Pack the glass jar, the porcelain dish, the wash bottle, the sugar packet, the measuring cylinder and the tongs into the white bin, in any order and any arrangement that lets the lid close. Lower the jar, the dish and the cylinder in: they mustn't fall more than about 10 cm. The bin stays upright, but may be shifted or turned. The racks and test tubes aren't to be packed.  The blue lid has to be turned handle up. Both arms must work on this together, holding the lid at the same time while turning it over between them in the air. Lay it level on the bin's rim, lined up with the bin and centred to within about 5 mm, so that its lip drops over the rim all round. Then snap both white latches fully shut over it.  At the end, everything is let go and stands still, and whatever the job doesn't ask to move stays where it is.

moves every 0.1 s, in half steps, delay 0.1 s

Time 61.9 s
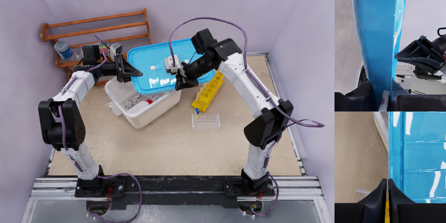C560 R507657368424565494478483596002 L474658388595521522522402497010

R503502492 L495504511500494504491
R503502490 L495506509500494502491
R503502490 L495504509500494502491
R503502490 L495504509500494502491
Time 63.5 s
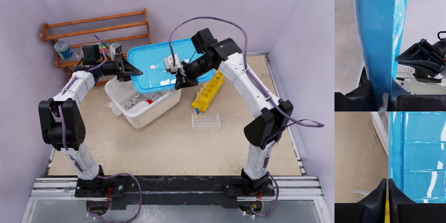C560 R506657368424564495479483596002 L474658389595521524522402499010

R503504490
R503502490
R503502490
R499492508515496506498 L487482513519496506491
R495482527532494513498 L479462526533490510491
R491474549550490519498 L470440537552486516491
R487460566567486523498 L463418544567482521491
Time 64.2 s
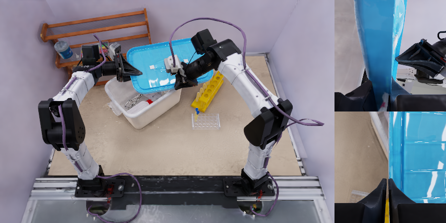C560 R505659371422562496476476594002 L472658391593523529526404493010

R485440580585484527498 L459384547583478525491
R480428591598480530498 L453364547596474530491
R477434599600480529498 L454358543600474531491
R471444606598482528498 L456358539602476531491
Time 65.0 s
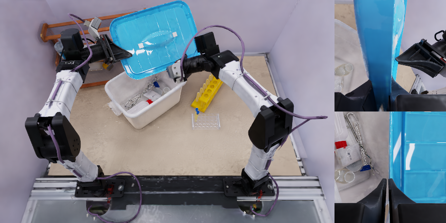C560 R498652390410541514473421555002 L464635398582513556548431446010

R469392600609490537498 L479360512609482538491
R470372598611490538498 L485362508609484538491
R473366587611494540498 L490362499609486540491
R476362577611496540498 L497362490609488542491
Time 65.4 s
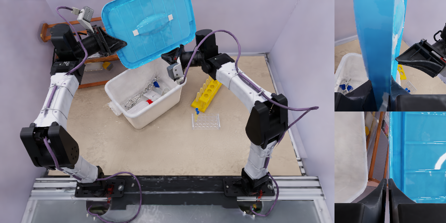C560 R493645401404522519482404521002 L462623400577501564559461430010

R483354566611498542498 L504362479609490542491
R490348555611500542498 L513360470611492544491
R499344542611504544498 L524364457614498546491
R507344529610506546498 L534372446614502546491
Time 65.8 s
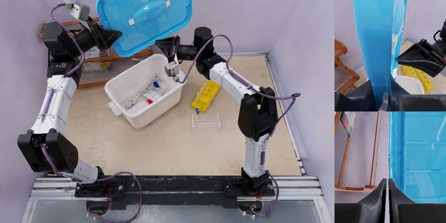C560 R488635410402501519496401485002 L460611399575488565565498424010

R516346518608512549498 L541382433612506546491
R527348509608516551498 L546392425612508546491
R538356496604520551498 L551406414610510546491
R549360485602524553498 L556414407610514548491
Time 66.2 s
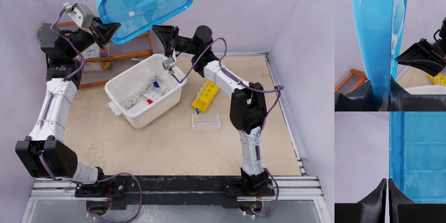C560 R486622414403480515510414450002 L463600394578476558562537431010

R561368471603526555498 L563426399610518548491
R572374460603528557498 L567434394608520549491
R583388449601530557498 L571450390608524547491
R590400442599532558498 L572462386606526547491
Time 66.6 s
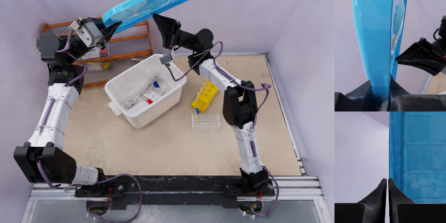C560 R490609412409459506519444419002 L469593385586470542549574453010

R594414440593532556498 L570476388599528546491
R596426437589530557498 L569484392593528542491
R590440440578528552498 L564494403581528538491
R583456445570524549498 L559502413570526533491
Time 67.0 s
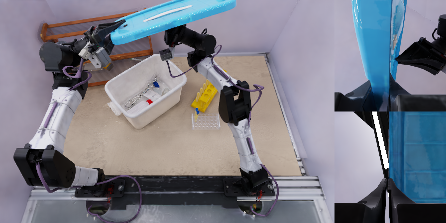C560 R495602407415448497519473406002 L473592377592471527535590475010

R571468452555520542498 L553506428555524526491
R562476459544516537498 L546506439545520523491
R549482471530514531528 L537502452528516515491
R540484482519510526529 L530496463517512510491
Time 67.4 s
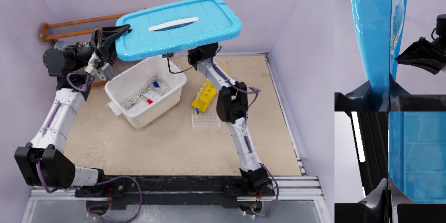C560 R498600403417444492516490402004 L476593373595474519528595490010

R544488481521510524525 L526496465513512509491
R552492480523510524500 L529500467507512509491
R557528492527510507500 L529502467507512507491
R561562503527510491500 L529502467505512508491
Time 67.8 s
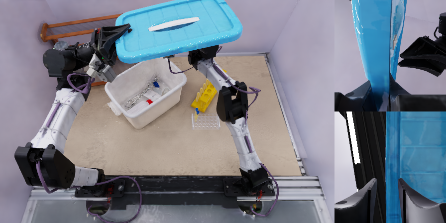C560 R499601401415449488516496401030 L476592373595474518528596494010

R570584531513508472500 L529502467505512508491
R570596551497506458500 L529502467503514508491
R568606575461498452500 L524510477501510508491
R562614590428492449500 L519518492497508508491
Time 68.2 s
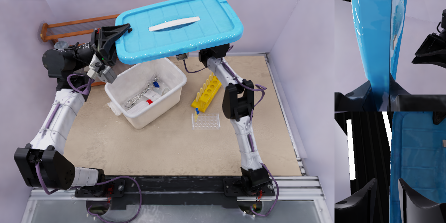C560 R508613406405470489513495401030 L477591371595473517528596496010

R561614598395490459500 L497544510493496511491
R559608596376492467500 L479566524491486513491
R558596588365496480500 L469582528491482513491
R561578580360500489500 L463580526493478513491
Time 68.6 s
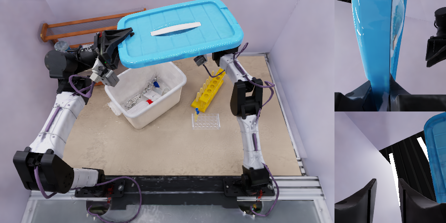C560 R516631419401493492510442419030 L476598372595477521524597495010

R562560568359506497500 L462576524495478513491
R559556562357510501500 L462574522495476511491
R557558558354514508508 L460572520497476512491
R554552552352518510508 L458572519499476512491
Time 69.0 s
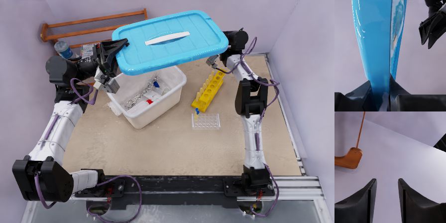C560 R524645427400500495501401483034 L469610375592483534520598495010

R549538547353524518516 L460572518499476512491
R547522541355528522511 L460574516500478514491
R537498530362530525517 L461572512500478514491
R529480527366534527510 L461570510502480516491
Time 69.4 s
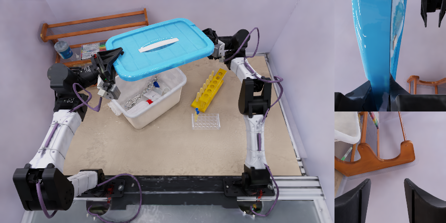C560 R529657430400499500500416555052 L463620377588489547515599496010

R519480524366538529515 L464568506502482516491
R513488523365538531509 L466568504504484516491
R510492521365542531513 L470566501504486518491
R506494521367542531507 L472562501506488517491
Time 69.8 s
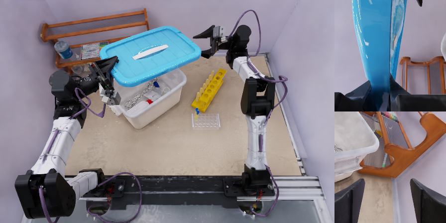C560 R530660429400497508508462592065 L457630378583494556510599496010

R504494520367544531512 L478552498512490517491
R498488518371544532508 L483544494516494514491
R496488517371546532513 L491548493513498513491
R494490515373546532508 L497544492515502510491
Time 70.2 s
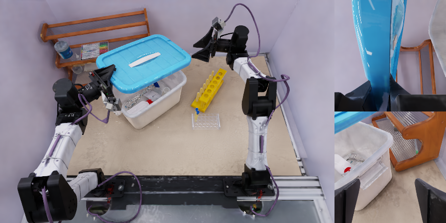C560 R529667427402500522520540589081 L453642379577500564503600496010

R489490513374546530509 L503540492515506508491
R489492511376546529500 L507540491515508504491
R485494510380544527500 L509536493512510503491
R479500506384542527500 L510532495510512501491
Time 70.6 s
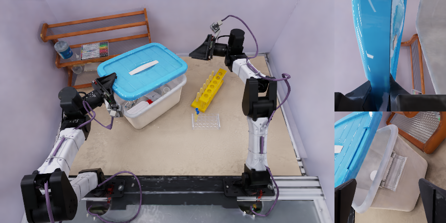C560 R527671424405508530522585548087 L452651378576501565501600496010

R474506505400538521500 L510516495508512501491
R470514503415534515500 L511500495510512501491
R477512509447528510500 L513488493510512501491
R484508516474522503500 L513488493510512501491
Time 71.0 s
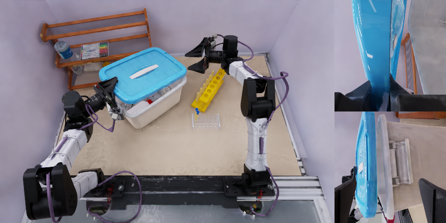C560 R522678420406519530517598494087 L452655378576502565501600496010

R495502525500520500500 L513490493508512501491
R501500532514518497500 L513492493508514501491
R504498534520518496500 L513492493506514501491
R504496534522518496500 L513492493506514501491
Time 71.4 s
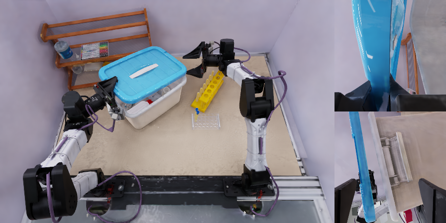C560 R521679419406520529516598485087 L452654379576501566501600497010

R504496534522518496500 L513492493506512501491
R504496536522518496500 L513492491506512501491
R504496536522518496500 L511492493504510502491
R504494536522518496500 L508496495502506502491
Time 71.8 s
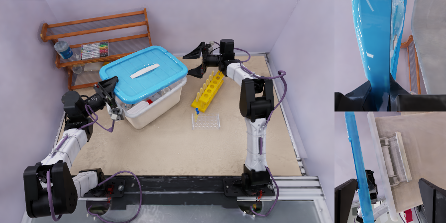C560 R521680419407521529517597484087 L453653378579500562501600499010

R504492534522518496500
R503488532522514498500
R503480528522512500500
R500474522522508500500
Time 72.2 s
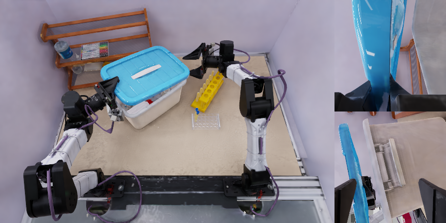C560 R521682422409522535518597486087 L453653377579500561500600500010

R500478514518504500500
R499480506514500500500
R498482502510498501500
R498486498506498501500
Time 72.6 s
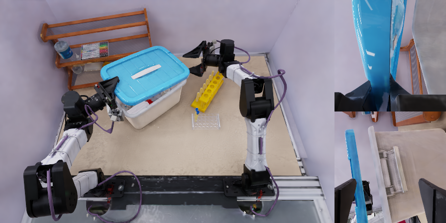C560 R521681423410520538518598491087 L453654377579500561500600500010

R500488498
R500490496
R500492496 L498496500
R500492496 L500494500
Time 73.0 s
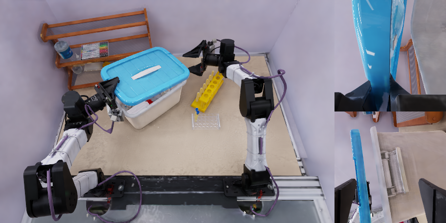C560 R521680424410519538518598492087 L453654377579501561500600498010

R500494496 L500494500
R500496496 L500492500
L500492500
L498492500
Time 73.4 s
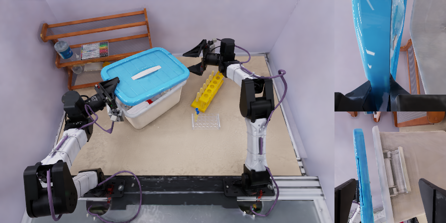C560 R521679423410519538518598493087 L453654377579501561500600498010

L500496500
hold
hold
hold
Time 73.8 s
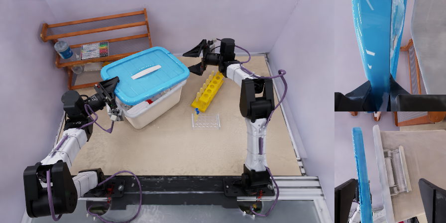C560 R521679423409519538517598493087 L453653378579500561500600499010

R500512502 L498502502504500500491
R501522506500500500500 L498506504508498501491
R501526506 L498516504508498501491
R501532506 L499528506506498501491
R501536506 L498542502
R502540504 L500554498
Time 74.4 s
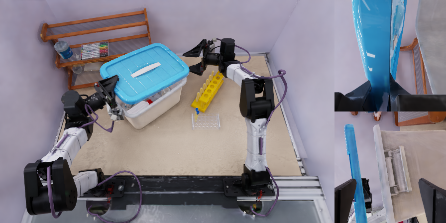C560 R521679423409518538517598495087 L453654379579498561500600503010

R502538502 L501558494498502500491
R502534500494500499500 L503558492
R502530502 L501556488500504500491
R502528504 L500556484500506500491
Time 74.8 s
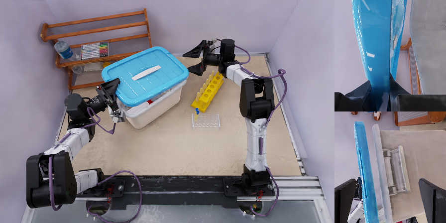C560 R521679423409518538517598495087 L453660379579499561500600503010

R502528504 L498552482
R502528504 L496550480
R502528504 L496554480498504500491
R502528504 L494560481494504501491
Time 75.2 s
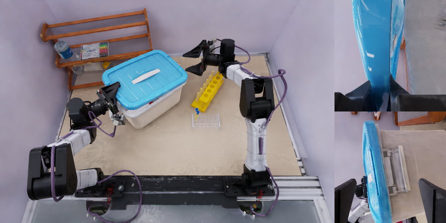C560 R521679423409518538517598495087 L452664378580498561500600504010

R502526504 L493546489490500499514
R502526504 L491532495486498500513
R502526504 L498532486488502499512
R500524504 L508532479490506499500
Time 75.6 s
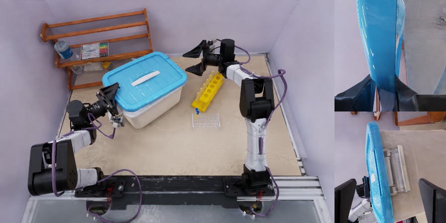C560 R521681423409518537517598493087 L451665378579498561499600505022

R502520504 L499532468492508499500
R502508502 L490534459492510499500
L481538452492510499500
R502492502 L476538450490508499500
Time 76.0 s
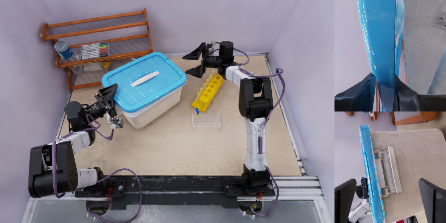C560 R521684423409520537518598491087 L448666375580498560499600506022

R502492502 L479542452488508499500
R502492502 L479546452486508498500
R500492502 L476556448479504494500
R500492502 L476568444473500491500
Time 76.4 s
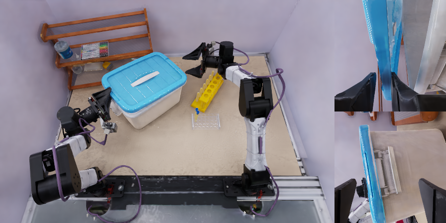C560 R521684423409520537518598492087 L442667371579498561498600506022

R487492495502498502500 L479564434471494491500
R473492489502496502500 L482562429471492489500
R460492482502492502500 L482554428477490492500
R447492476502490502500 L481558432479488492500
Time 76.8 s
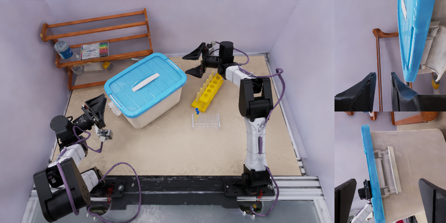C560 R519684422409520536518598492087 L436666362573499568494600508022

R443492474502490500500 L491566457483496494522
R447492476502490502500 L504572479488504497522
R458492480502492502500 L512588497483510494539
R466492484502494502500 L510594501483510494524
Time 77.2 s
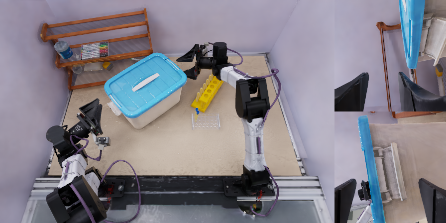C560 R512684419407520531518598493087 L434668359571500570492599509050

R474492487 L515592494481512492538
R477492488 L521590492479512490522
R483494492 L523572485481512490515
R487494493 L526554481485510492500
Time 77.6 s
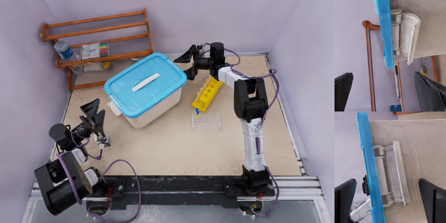C560 R510683418406519530518598494087 L433678362572502569494600503087

R489494495 L524540477487510493500
R491494495 L524538477487508491500
R491496495 L524540477485508490500
R491496495 L522542480483508488500
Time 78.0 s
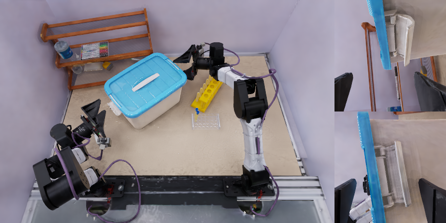C560 R510683418406519529518598495087 L433678361573502569492600505087

R493496495 L518536482483508490500
R496492498 L511522491489506493500
R500490502 L507512493493504495500
R502490502 L504508496
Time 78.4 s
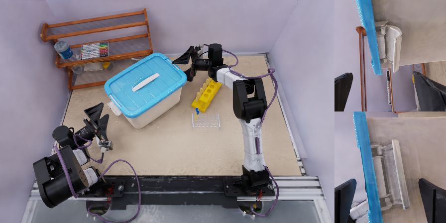C560 R508684417406519529518598493087 L435682359575503566496600499087

R502490502 L502504498
R502490502
R502490500 L498496502
R502490500 L498496502
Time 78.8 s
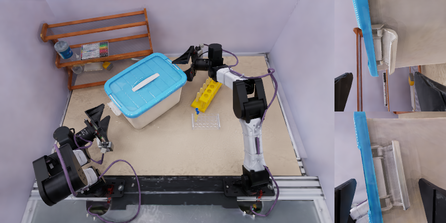C560 R508684417406519529518598493087 L436683359576503565498600498087

R502490500
R502492500
R502494500
hold
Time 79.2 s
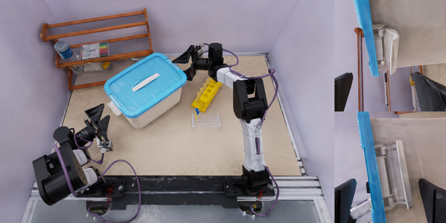C560 R508683417406518530518598494087 L436683359576503565497600498087

hold
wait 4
L500494518500490500500
L500490536500482500500
L509484545502482500500
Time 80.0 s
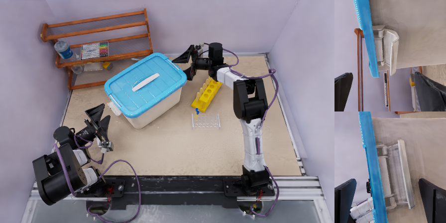C560 R508683417406518530518598494087 L438683360576503565498600497087

L510480551506482501500
L510478551506486501500
L511474549508488501500
L509472543510488503500
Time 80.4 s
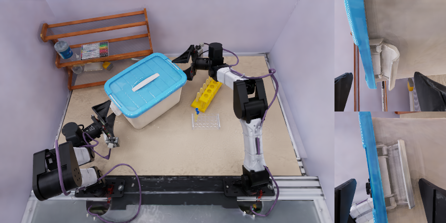C560 R508683417406518530518598494087 L444683365575504566498600496087

L506474536510490503500
L505476532508490503500
L505476530508492503500
L508486515506496501500
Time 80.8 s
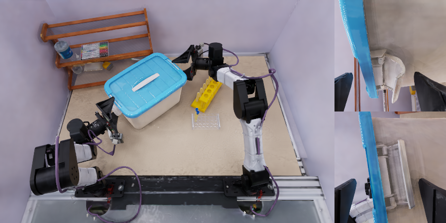C560 R508683417406518530518598494087 L446682367575504566498600497087

L506498501502500502500
L500500504498500500500
L499500506496500500500
L499484510
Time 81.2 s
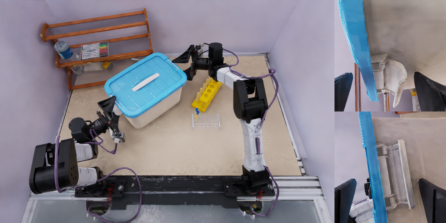C560 R508683417406518530518598494087 L447684368575505566498600494087

L497466512
L497452510
L497456506506498501500
L490472501
